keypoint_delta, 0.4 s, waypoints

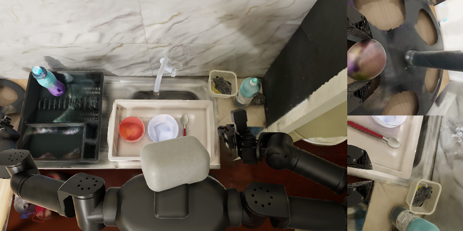R 209 1026 283, -14 82 55, 97 1 24, 21. L -894 1195 336, -65 69 32, 45 1 89, 72. Camera 1215, -1 95 31, 100 1 0

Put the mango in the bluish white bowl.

R500500499496500500505500502 L501489500498500494504500506
